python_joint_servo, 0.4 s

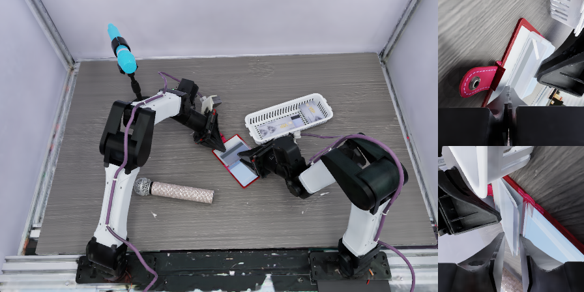R joints 31 106 30 44 -5 87, 321 -45 24, 67 52 -54, -43 -32 -84, 15. L joints -21 138 98 -40 53 -14, 361 21 16, -18 -78 -59, -10 -58 81, 0. Camera -166 14 960, 49 2 -87, -1 -100 -2
right.servo_j([0.549, 1.849, 0.515, 0.764, -0.079, 1.524])
right.gripper.move(0.015)
left.servo_j([-0.359, 2.406, 1.702, -0.694, 0.920, -0.245])
left.gripper.move(0.000)

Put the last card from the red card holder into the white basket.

right.servo_j([0.551, 1.857, 0.496, 0.798, -0.075, 1.521])
right.gripper.move(0.007)
left.servo_j([-0.361, 2.417, 1.716, -0.707, 0.903, -0.241])
